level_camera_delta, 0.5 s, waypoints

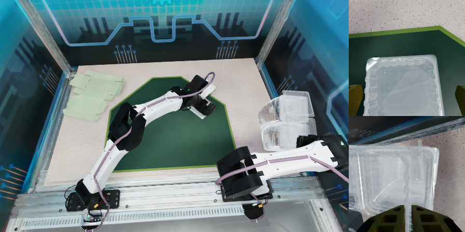R 447 627 276, 19 77 61, -4 63 -78, 5. L 142 750 554, 48 75 45, 67 1 -74, 92. Camera 824, 0 85 53, 100 0 0

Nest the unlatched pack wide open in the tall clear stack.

R503505494495501499495 L501496500500500499501
